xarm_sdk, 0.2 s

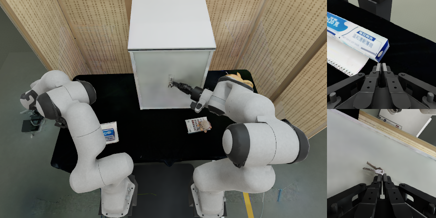R 469 -63 345, 50 87 0, -36 21 91, 2. L 330 575 71, -54 -46 -70, -65 76 0, 4. Camera -194 2 1182, 52 0 -86, 1 -100 1
right.set_servo_cartesian([468.8, -62.7, 345.4, 90.2, 24.7, 150.2])
right.set_gripper_position(24)
left.set_servo_cartesian([330.0, 574.9, 71.4, -179.8, -45.2, -139.8])
left.set_gripper_position(38)

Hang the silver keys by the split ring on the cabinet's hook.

right.set_servo_cartesian([463.9, -62.2, 347.4, 89.8, 24.6, 150.5])
right.set_gripper_position(5)
left.set_servo_cartesian([329.8, 574.8, 71.4, -179.8, -45.1, -139.9])
left.set_gripper_position(36)
